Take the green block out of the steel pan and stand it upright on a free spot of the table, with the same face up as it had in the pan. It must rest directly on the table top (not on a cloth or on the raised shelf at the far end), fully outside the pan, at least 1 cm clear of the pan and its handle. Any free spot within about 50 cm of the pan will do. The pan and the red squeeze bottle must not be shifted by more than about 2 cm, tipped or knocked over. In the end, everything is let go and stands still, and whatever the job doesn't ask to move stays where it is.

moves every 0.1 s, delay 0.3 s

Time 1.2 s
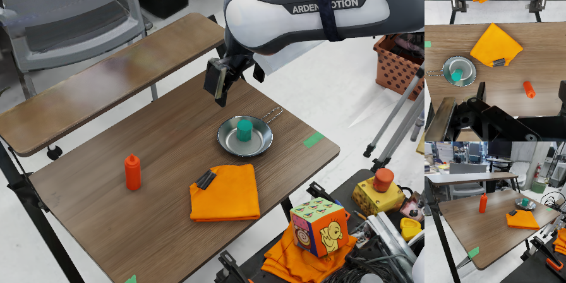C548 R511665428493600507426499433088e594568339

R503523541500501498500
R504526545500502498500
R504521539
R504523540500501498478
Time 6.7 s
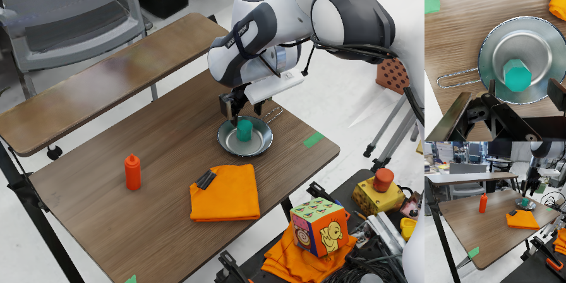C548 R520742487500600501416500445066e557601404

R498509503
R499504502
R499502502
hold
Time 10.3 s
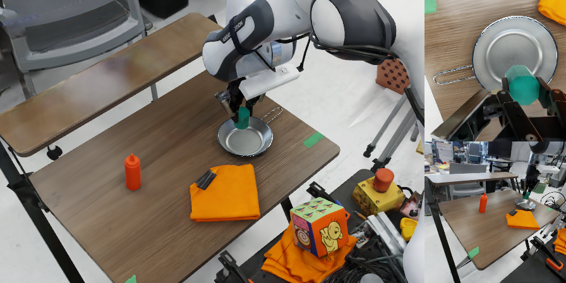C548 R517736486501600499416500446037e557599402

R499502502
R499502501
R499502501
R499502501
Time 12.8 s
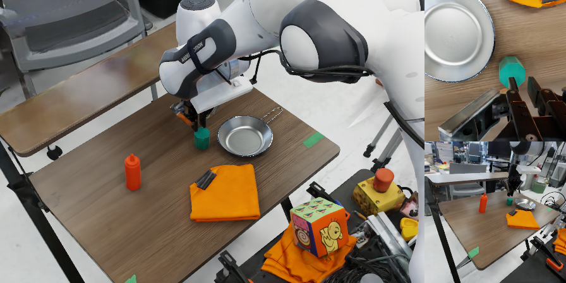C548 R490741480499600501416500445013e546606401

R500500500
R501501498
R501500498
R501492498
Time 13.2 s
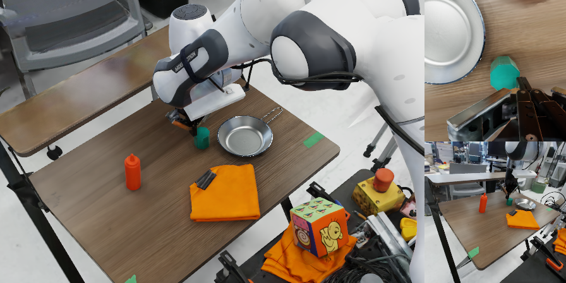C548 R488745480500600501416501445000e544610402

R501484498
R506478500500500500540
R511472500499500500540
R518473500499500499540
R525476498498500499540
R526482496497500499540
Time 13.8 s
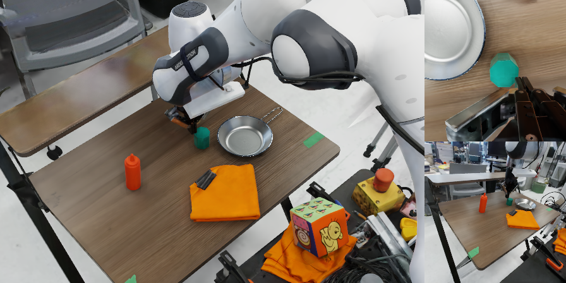C548 R487742482499600503416501445013e545608401

R525487494497499499534
R519491492497498499525
R514493490497498499516
R511494490497498499506
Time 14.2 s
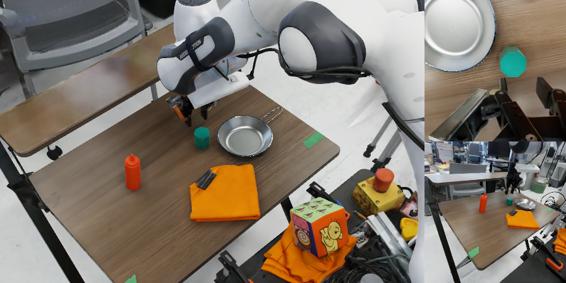C548 R491737484499600504415501447050e546606401

R510493490497498499500
R509493491497498499500
R509493491497498499500
R508493492
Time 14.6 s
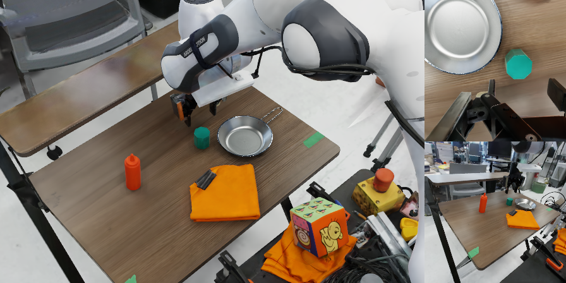C548 R492737484499600503415501447066e547605401

R506495495
R503497497
R501500498
R499501499
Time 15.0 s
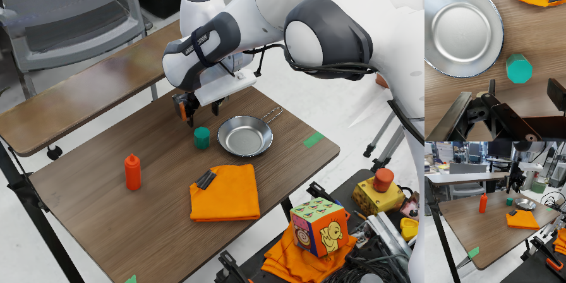C548 R494735482500600502416501445066e548603400

R497502500
R497502500
R497501501
R498501502
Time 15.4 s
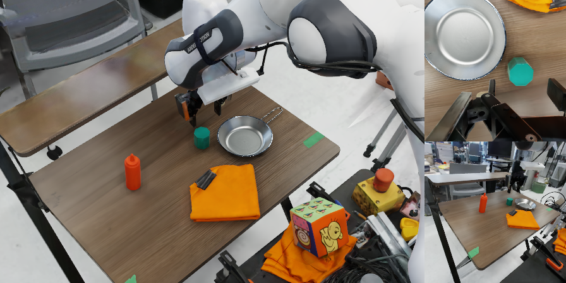C548 R495735482500600501416501445066e549602400

R499501502
R499501502
R499501502
R498501502
R498501502
R498501502
R498501502
R498501502
R498501502
R498501502
R499502501
R499502501
R499502500
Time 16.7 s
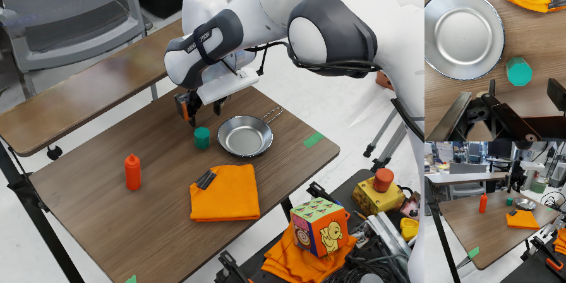C548 R495735482500600501416500445066e549602400

hold
hold
hold
hold
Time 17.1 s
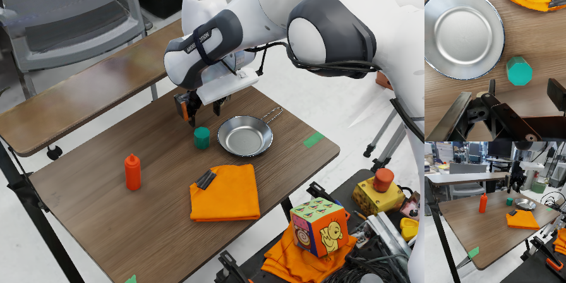C548 R495735482500600501417500445066e549603400

R499503499500493500500
R498507499500485500500
R497513498500479500500
R498517500501475500500
R500521502501474499500
R501523503501473499500
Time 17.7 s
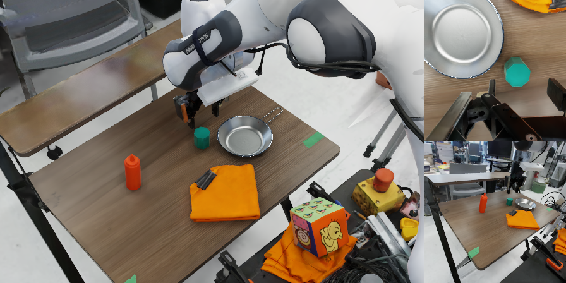C548 R494736481499600500422499437066e549604401

R501523505502472499500
R501522506502472500500
R501520505502472500500
R501518505502472499500
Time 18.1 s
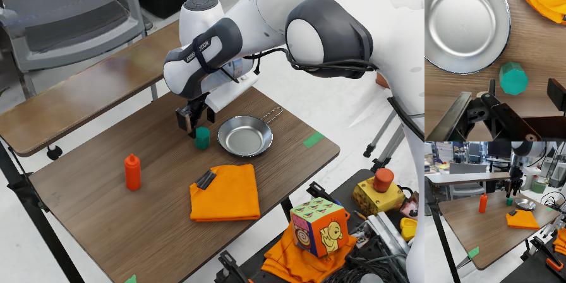C548 R493743480500600499440499420066e549607403

R501514505502472499500
R500512505502472499500
R500509505502480500500
R500507505502487500500
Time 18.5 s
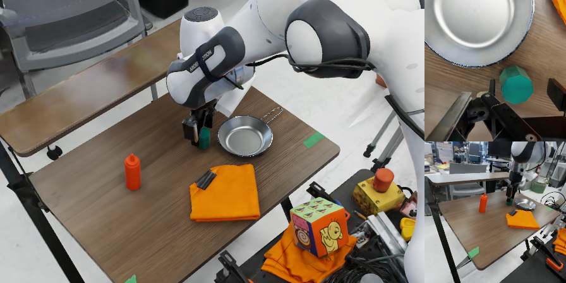C548 R494748480500600499463499407066e550610406

R501504504502492500500
R501503504502495499500
R501502503502496499500
R501501503502496499500
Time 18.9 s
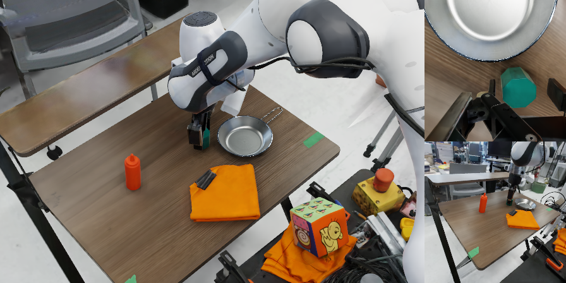C548 R493751480500600499477499403066e550612408

R501501503502497499460
R501501503502497499460
R501501502501498500460
R500501502501498500460
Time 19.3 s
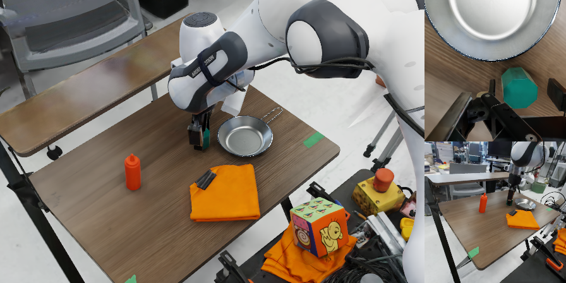C548 R493751480500600499478499402062e550613408

R500501501500499500460
R500501500500499500462
R500501500500500500462
R500501500500500500462
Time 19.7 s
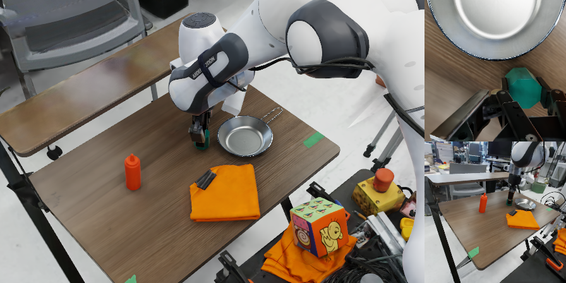C548 R493751481501600500480500402038e550613408

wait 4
R500493500
R500486500
R498481500
R496475499
R498477498
R501481496
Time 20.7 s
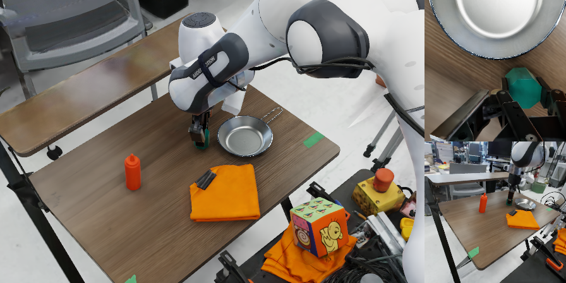C548 R493750482500600501480501402038e550613408

R504485494
R505488493
R505489493
R505489493
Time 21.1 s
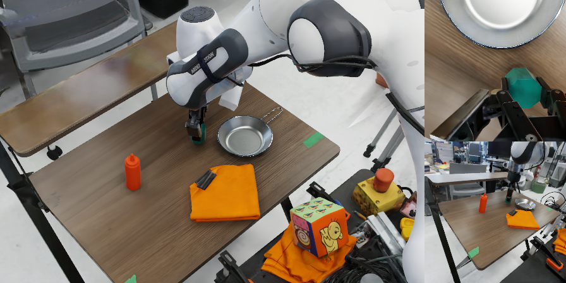C548 R491747483499600502480502402038e551612408

R504490494
R503492495
R502495495
R502499495
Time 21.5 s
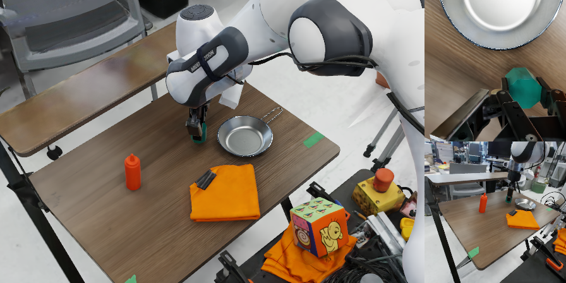C548 R492746482500600501480501402038e551611407

R501501496
R501502497
hold
hold
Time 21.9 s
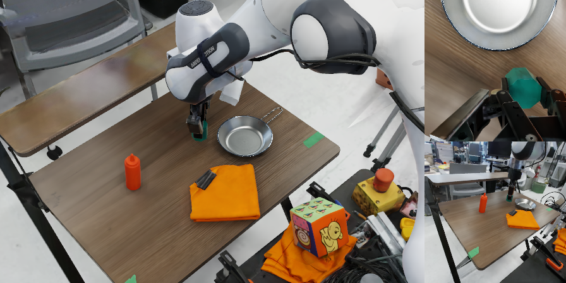C548 R493744481501600500481500402038e551609407

R498500502
R498500502
R498500502
R498500502
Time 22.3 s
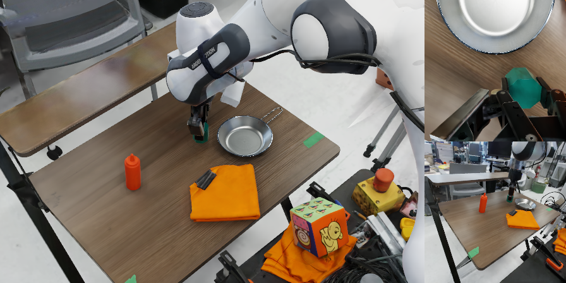C548 R493744481501600500481500402038e551609406

R498500502
R498501501
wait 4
R491505500
R482510500
R482515501
R485521504
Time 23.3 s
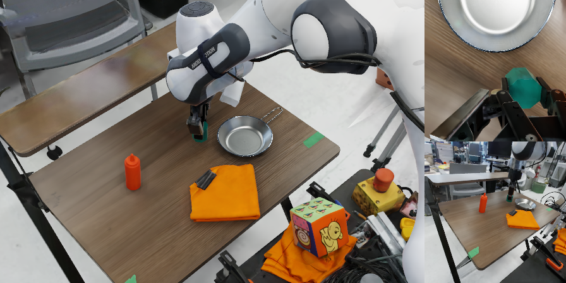C548 R492744481501600500480500402038e551609406

R491521506
R495519509
R497514510
R497510510
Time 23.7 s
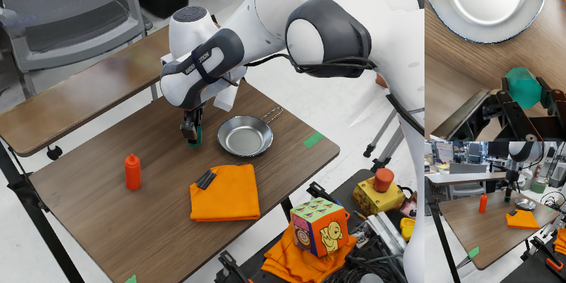C548 R488747479501600500480500402038e549611406

R497507509
R498506509
R498505508
R498505508
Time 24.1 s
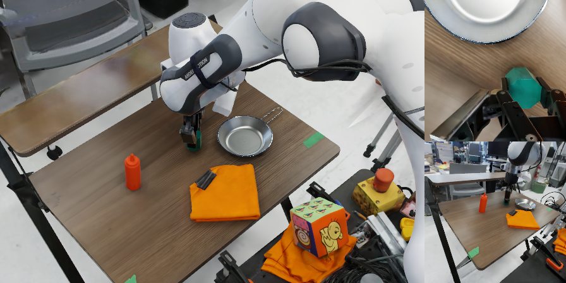C548 R488750479500600500480500402038e549613407

R498505508501500500528
R498505508501500500528
R498505507500500500528
R498504505500500500520
R499503503500500500511
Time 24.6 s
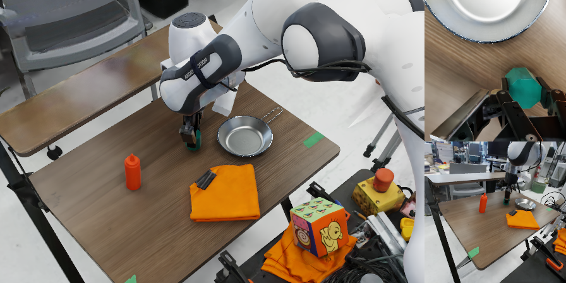C548 R488750480500600500480500402046e548614408

hold
hold
hold
R501498499
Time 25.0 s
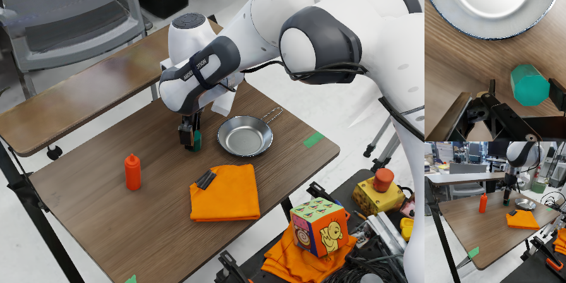C548 R488752482500600500480500402066e548616408

R501499498
R501499498
R501499498
R501499498
R501490498499499499522
R501481498499499499522
R502463497500500500519
R504447496500500500510
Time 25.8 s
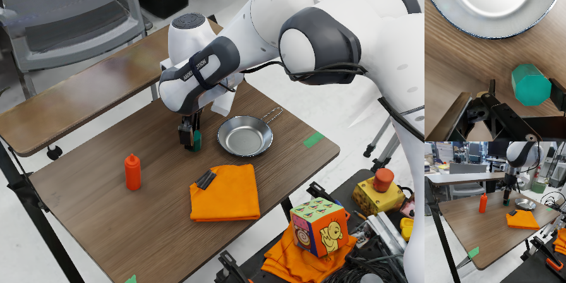C548 R487751482500600500480500402069e548615408

R507437491
R511433485
R511451482
R510471482
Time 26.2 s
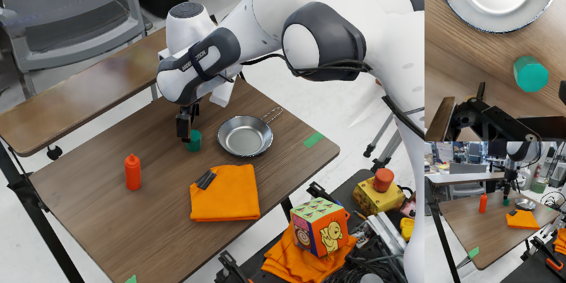C548 R487741484500600502479502402088e549610406

R509489484
R507499486
R506501489
R503499493
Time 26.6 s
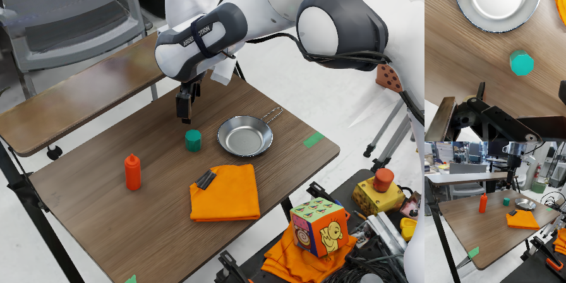C548 R488728482500600502479502402088e552602402

R501495497
R501494500
R500496501
R500499502
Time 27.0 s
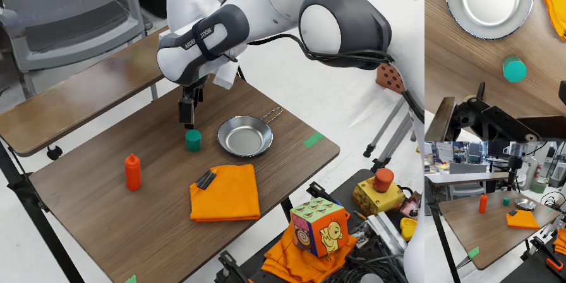C548 R489730479501600500480500402088e552601401

hold
R499502501
R498502501
R498502501
